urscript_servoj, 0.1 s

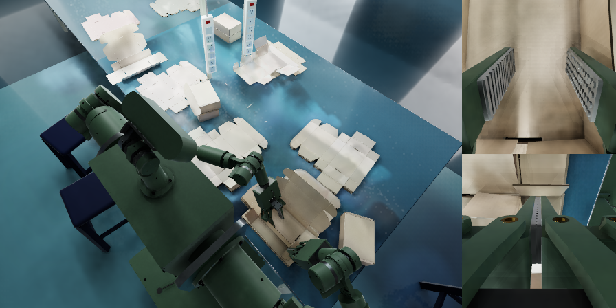R joints 131 -48 39 133 69 -98 -16, 243 -304 73, 0 28 -96, -100 0 0, 0. L joints -109 -125 157 -70 -14 81 18, 307 -186 33, -1 -49 -87, -100 3 0, 46. Camera -30 -261 1033, 36 38 -85, 73 -68 0
servoj([2.2782, -0.8315, 0.6842, 2.3239, 1.1996, -1.7093, -0.2784]) # right
rq_move(255) # right
servoj([-1.8953, -2.1880, 2.7334, -1.2156, -0.2422, 1.4130, 0.3165]) # left
rq_move(118) # left

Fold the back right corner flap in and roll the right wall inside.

servoj([2.2348, -0.8024, 0.6778, 2.3242, 1.1685, -1.6773, -0.3084]) # right
rq_move(111) # left
